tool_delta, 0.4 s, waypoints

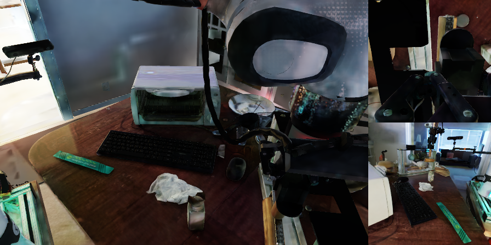R 191 350 302, 2 100 9, -98 0 18, 46. Camera 655, 0 57 82, 100 0 0

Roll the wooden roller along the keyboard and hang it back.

R499479503499501500460
